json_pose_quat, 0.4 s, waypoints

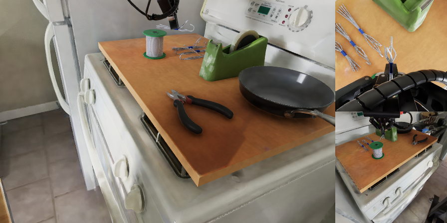R 634 140 182, 18 -22 -96, -82 -57 -2, 8. Camera 175 -368 336, 55 62 -56, 77 -64 5
{"arm": {"position": [0.634, 0.140, 0.182], "rotation": [0.056, 0.877, -0.458, 0.131], "gripper": 0.008}}

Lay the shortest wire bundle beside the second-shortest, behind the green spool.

{"arm": {"position": [0.750, 0.230, 0.175], "rotation": [0.037, 0.957, -0.257, 0.133], "gripper": 0.000}}
